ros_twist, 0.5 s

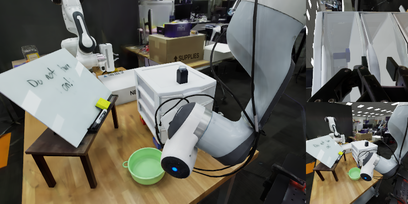R 519 -6 206, 44 -88 -17, -8 15 -98, 38. Camera 204 510 594, 63 -60 -49, -70 -71 -4

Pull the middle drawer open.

twist: {linear: {x: 0.001, y: 0.000, z: -0.002}, angular: {x: 0.00, y: 0.00, z: 0.00}}
gripper: {position: 0.000}
